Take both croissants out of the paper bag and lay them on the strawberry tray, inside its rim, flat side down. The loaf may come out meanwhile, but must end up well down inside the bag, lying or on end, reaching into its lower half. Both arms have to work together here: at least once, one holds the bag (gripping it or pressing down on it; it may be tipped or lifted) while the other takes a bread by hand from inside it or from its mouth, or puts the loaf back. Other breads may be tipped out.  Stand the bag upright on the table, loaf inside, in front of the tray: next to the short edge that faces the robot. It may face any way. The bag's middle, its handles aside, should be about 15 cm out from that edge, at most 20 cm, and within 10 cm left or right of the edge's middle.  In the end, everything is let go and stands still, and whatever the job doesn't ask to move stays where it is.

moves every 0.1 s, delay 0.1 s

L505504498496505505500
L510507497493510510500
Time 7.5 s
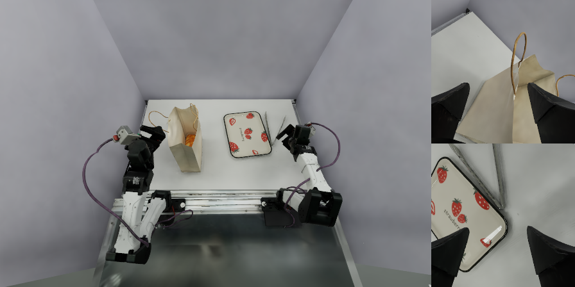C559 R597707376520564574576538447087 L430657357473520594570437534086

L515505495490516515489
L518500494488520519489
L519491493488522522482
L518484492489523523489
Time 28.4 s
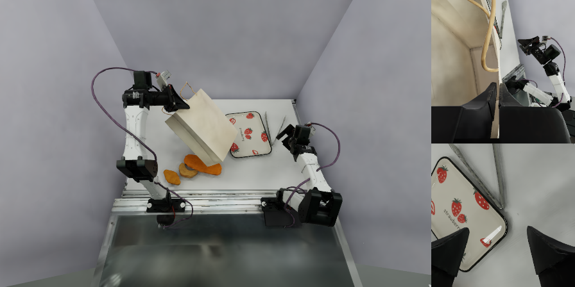C559 R597707376520564574576538447087 L468642384577544545559423475003

L470483532536490524499
L470479531537490525499
L468478529538489526499
L467480528537489526499
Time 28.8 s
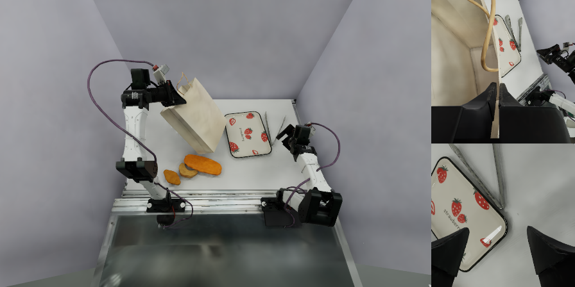C559 R597707376520564574576538447087 L464640391568543559571442460003

L466494526534488527499
L465503526533487527499
L465512523530487527499
L465512521530487527499
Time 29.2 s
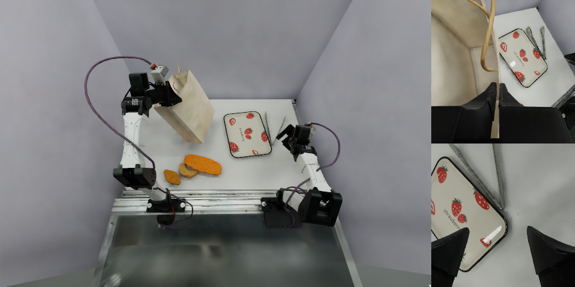C559 R597707376520564574576538447087 L459644394558540571582466453003

L468508518527488524499
L471506516525489522499
L475501513521490518499
L479498511517491515499
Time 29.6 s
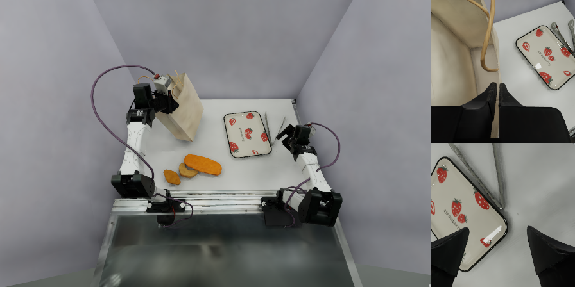C559 R597707376520564574576538447087 L454653396548539579587487453003

L482492509514492511499
L484488508513492509499
L485487507511493507499
L486487506510493507499
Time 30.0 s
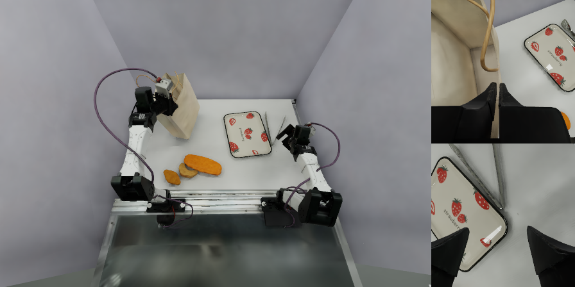C559 R597707376520564574576538447087 L453656397545537581589494454003

L486487505509493506499
L486488505509493506499
L488489504508494505499
L490491504506495504499
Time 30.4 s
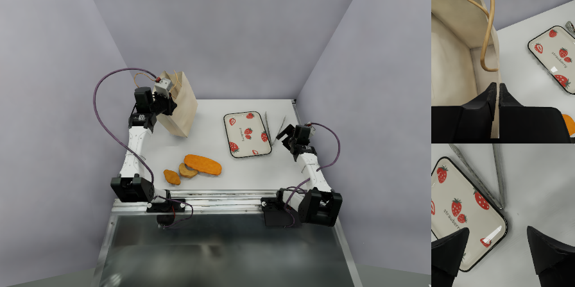C559 R597707376520564574576538447087 L451654397542535584590499456003

L493495504503496502499
L496500504
L498503502
L500504501
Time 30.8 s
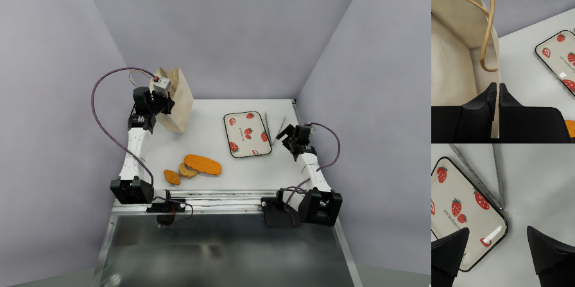C559 R597707376520564574576538447087 L449652398538532587591504459003

L501504500
L502504500
L501504500
L501503500
L501503500
L502503500
L501502500
L501503500
L501502500
L502502500
L501502500
L501502500
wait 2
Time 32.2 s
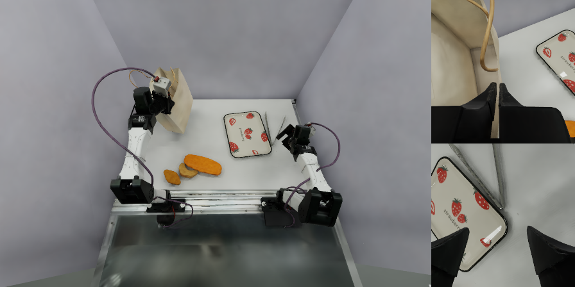C559 R597707376520564574576538447087 L449652398537532587591503459003

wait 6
R494498505502496499500
R488495510505491497500
R474497516507483496500
R461499520509476494500
R444504520509470494500
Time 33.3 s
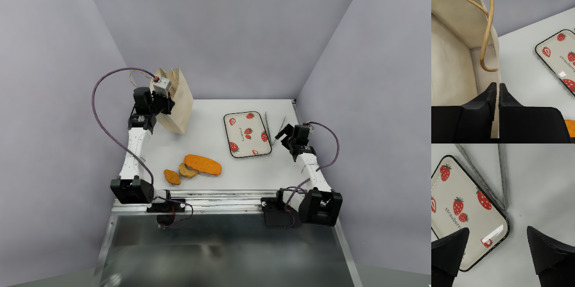C559 R594706377516562577580537453087 L449653398538532587591503459003

R435508519509466493500
R432508515510465493500
R433507512511465494500
R434503508513466494500
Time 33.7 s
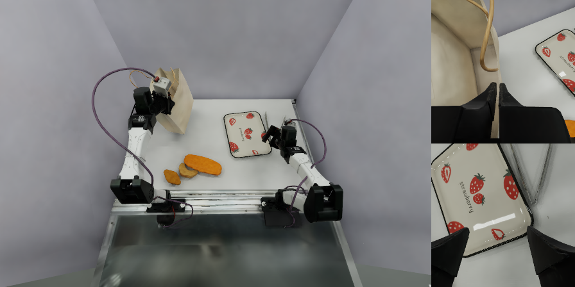C559 R576711380493558581593534483087 L449653398538532587591503459003

R433501505515466495500
R430501498516465495500
R429502492516464495500
R430501486516464496500
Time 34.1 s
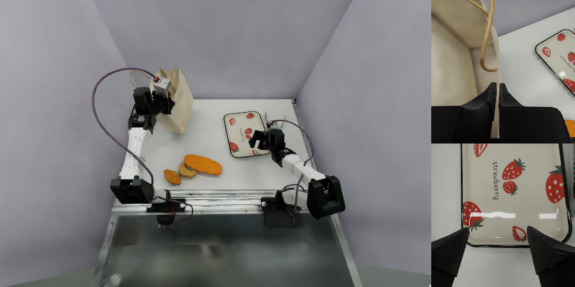C559 R556715379469553579594529518087 L449653398538532587591503459003

R432499483517465497500
R435497478518466498500
R436496473518466499500
R438496467519465500500
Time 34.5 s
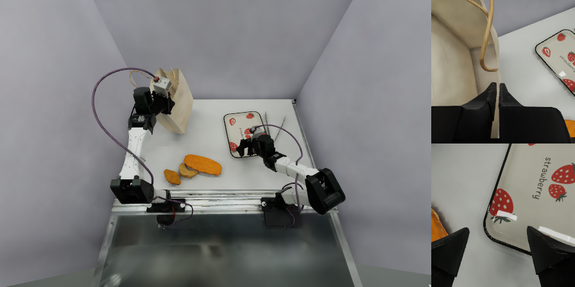C559 R537718372445547569583522551087 L449653398538532587591503459003

R440495463519465501500
R443496457519465502500
R445496453519466503500
R452498450517468503500
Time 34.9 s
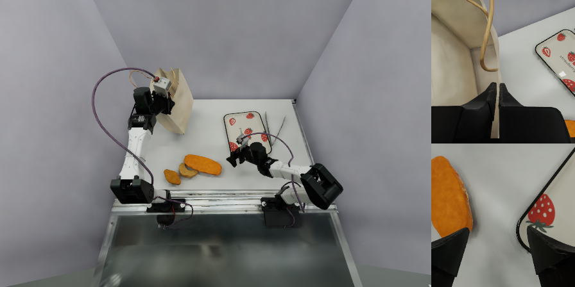C559 R520721360425540552561512578087 L449653398538532587591503459003

R458501449514470503500
R469500461511477503500
R477498472508483503500
R486495486506490503500
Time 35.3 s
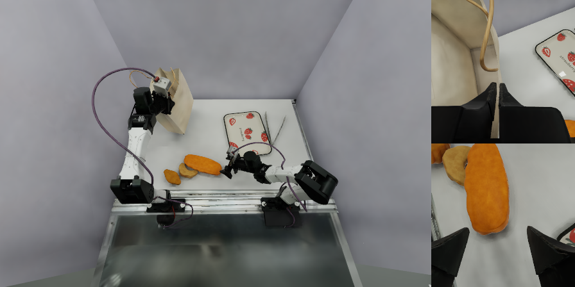C559 R509724345413536533537504593087 L449653398538532587591503459003

R492494492505494503500
R495495495504496503500
R496496496503496502500
R496496496502497502500
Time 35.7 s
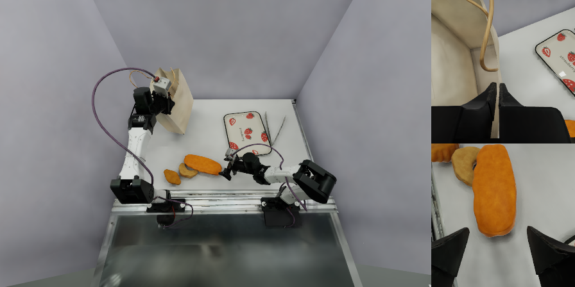C559 R507723344411535531533502594087 L449653398538532587591503459003

R495496496502497502500
R496497497501497502500
R497498497
hold
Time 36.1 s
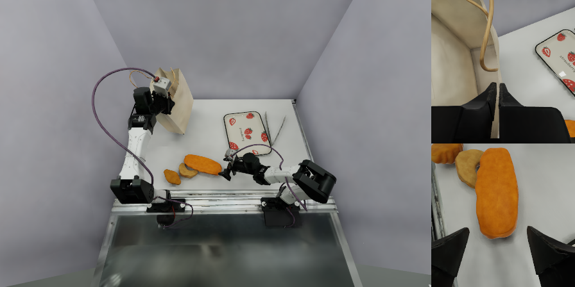C559 R506723343410533529531501595087 L449653398538532587591503459003

hold
hold
hold
hold
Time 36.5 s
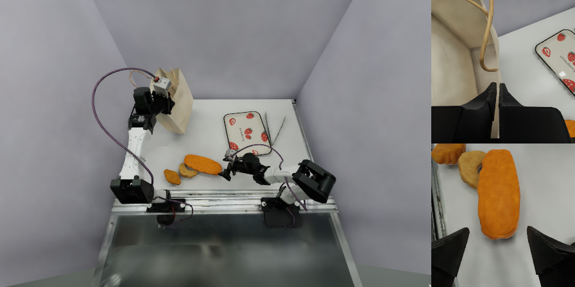C559 R506722343410532528530501595087 L449653398538532587591503459003

R496496505504501504500
R490491509507502508500
R490506509505502506500
R491520507502502502500
R493530505500502499500
